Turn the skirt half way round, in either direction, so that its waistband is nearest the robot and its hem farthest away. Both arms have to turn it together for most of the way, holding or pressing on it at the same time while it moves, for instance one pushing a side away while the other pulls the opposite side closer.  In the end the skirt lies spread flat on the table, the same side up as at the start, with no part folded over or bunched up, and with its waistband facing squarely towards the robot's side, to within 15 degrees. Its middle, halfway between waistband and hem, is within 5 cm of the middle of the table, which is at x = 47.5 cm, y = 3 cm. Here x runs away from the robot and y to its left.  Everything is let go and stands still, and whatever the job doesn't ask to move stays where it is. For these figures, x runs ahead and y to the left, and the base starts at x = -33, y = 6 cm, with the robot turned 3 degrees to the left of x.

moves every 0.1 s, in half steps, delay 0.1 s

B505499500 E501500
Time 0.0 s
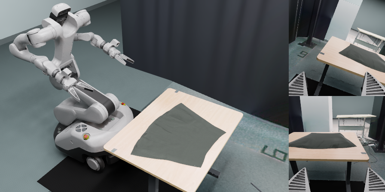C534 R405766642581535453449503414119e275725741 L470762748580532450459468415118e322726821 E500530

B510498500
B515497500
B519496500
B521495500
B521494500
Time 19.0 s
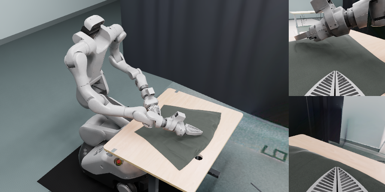C534 R587796589593537507507500400000e431758619 L524798620539537416409501459000e451757767 E500530

R496506500 L504496500
R497504499 L504494500
R497504499 L504494500
L503494501
hold
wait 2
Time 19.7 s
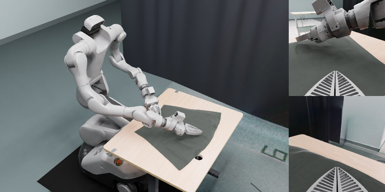C534 R586797589593537507507500400000e430758619 L524798620539537415409501459000e451757768 E500530

hold
R492486498500500500540 L498486508500500500540
R482472497500500500540 L494472517500500500540
R471456494500500500540 L489456528500500500540
R464448494501500502540 L484448535500502500540
R459440494501500502540 L480442537500502500540
R457438495500500500540 L479442538501502502540
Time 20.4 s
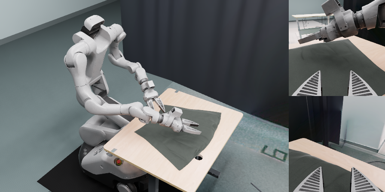C534 R580787588592537506507500400067e425760618 L523787626539536415409502458065e448754773 E500530

R457440495500500500540 L479442538501500502540
R459442494500500500532 L480444537501500502534
R467450496500500500516 L482454532501502502518
R473460497500500500505 L485462525500502500507
R484478500 L489480513
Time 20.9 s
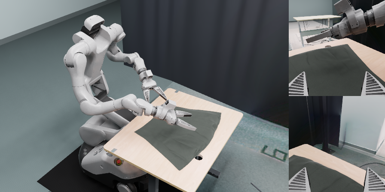C534 R570772586593537506506500400118e420761615 L520772636539536415409502459117e444749779 E500530

R494494501 L493496504
L496502500
hold
hold
hold
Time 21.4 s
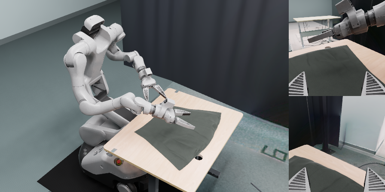C534 R570771586593537506506500400118e419762615 L519771636539536415409502459118e443748780 E500530

hold
hold
hold
hold
hold
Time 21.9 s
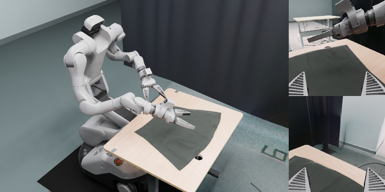C534 R570771586593537506507500400118e419762615 L519771636539536415409501459118e442748780 E500530

hold
hold
hold
hold
hold
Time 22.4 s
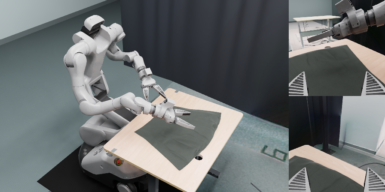C534 R570771586593537506507500400118e419762615 L519771636539536415409501459118e442748780 E500530

done
